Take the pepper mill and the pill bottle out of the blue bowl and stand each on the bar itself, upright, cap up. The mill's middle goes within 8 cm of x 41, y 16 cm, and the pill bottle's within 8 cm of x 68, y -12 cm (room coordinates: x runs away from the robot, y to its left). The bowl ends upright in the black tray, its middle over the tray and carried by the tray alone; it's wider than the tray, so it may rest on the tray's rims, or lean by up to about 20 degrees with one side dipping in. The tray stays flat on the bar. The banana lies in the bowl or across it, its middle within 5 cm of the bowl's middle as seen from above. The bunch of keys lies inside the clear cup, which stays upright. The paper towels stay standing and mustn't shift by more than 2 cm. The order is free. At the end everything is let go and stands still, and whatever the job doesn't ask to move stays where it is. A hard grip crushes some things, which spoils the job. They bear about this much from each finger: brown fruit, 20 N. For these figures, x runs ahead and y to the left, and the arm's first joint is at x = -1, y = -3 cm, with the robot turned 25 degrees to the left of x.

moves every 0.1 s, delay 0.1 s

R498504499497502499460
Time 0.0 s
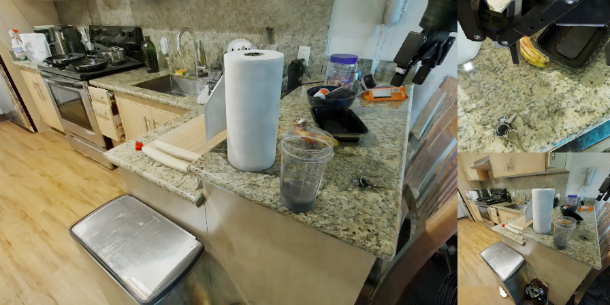C531 R600544387485599506413490452088e666469278

R495509497494505498460
R491516495488509497460
R487520493484512496460
R483522494481514495461
R480522496479515494471
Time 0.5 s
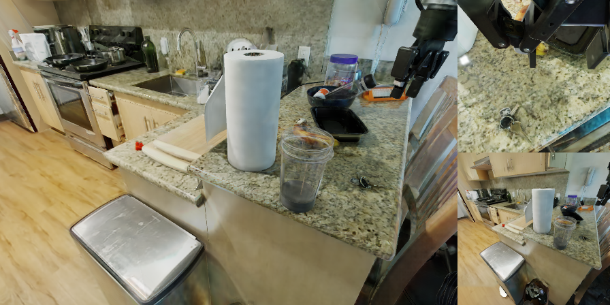C531 R599550384488599495408487462046e662468282

R478522497479515494480
R478521497479516494490
R478521497479516494500
R479520496478516494500
R479520496478516494500
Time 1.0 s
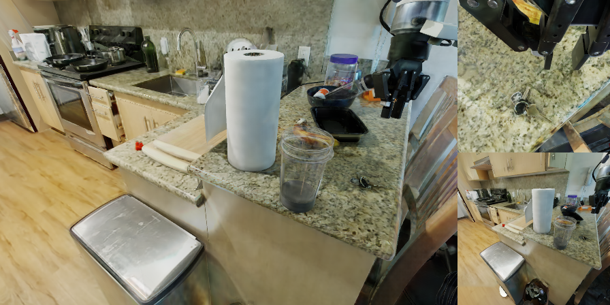C531 R594559382492596475403487481026e654468294

R479519497478516493500
R481519498479516493500
R482518499480515494500
R486512501484512496500
R488509502486511496500
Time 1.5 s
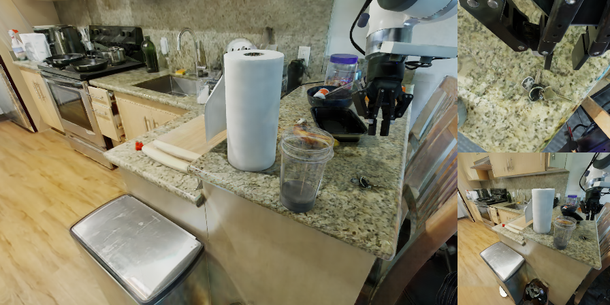C531 R587570378492587452400493502026e644472308

R489505502488510497500
R490503501489509497500
R491502501490508497500
R492500501492506498500
R492500501492506498500
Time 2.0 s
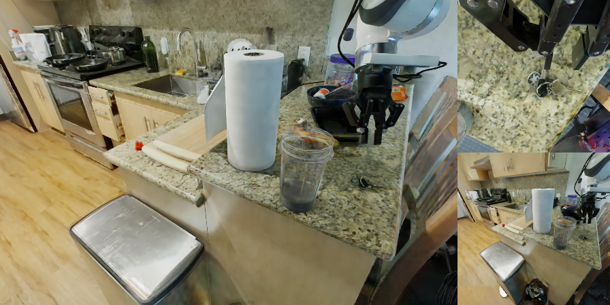C531 R585574377491582443401497511026e640475315

R492500501492506498500
R492501501492507498500
R494499502493506499500
R495497502495504499500
R497495503496503499500
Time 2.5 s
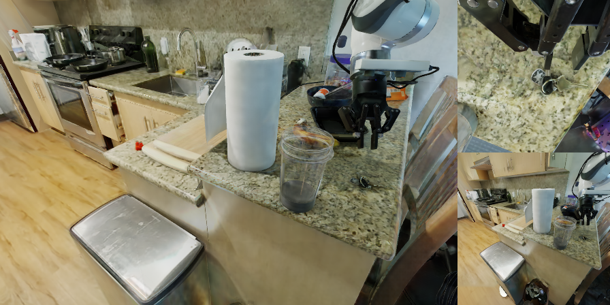C531 R583576377489578439401499516026e638476319

R497493503497503499500
R497492502497503500500
R497492502497502500500
R498494502
R498497502
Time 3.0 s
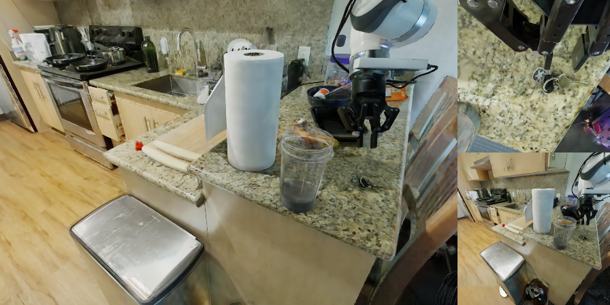C531 R583575377489577437402500518026e637477320

R498500501
hold
hold
hold
hold
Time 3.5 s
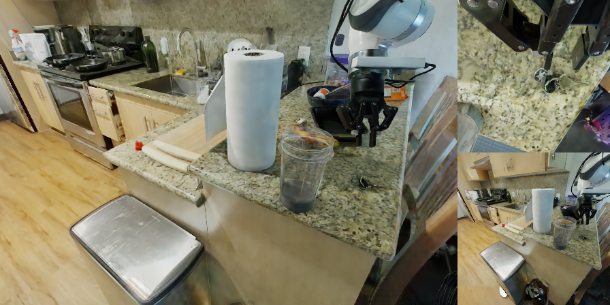C531 R583575378489576436402500518026e637478321

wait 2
R499508496
R498517494
R497528490
R496535489
R496537489
R497531491
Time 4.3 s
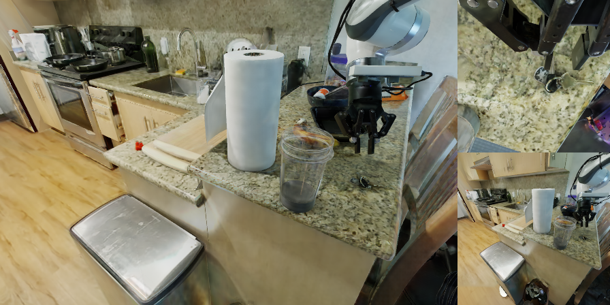C531 R582581375489575435402502519026e636479322

R498526493503499501500
R498521494503498502500
R499519494503498502500
R499518494503498502500
R499517495503499502500
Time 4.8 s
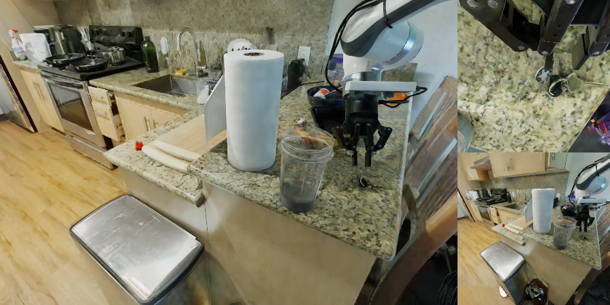C531 R581587373490575435402503519026e635479323

R499517495503499502500
R499516495503499502500
R499515495503498502500
R499513496503498502500
R499511497503498502500
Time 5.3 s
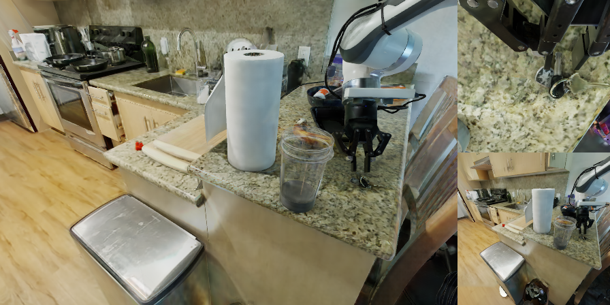C531 R581590372490575435402503519026e634480323

R500509498503498502500
R500508498503499502500
R500508498503499502500
R500506497503499502500
R501503497
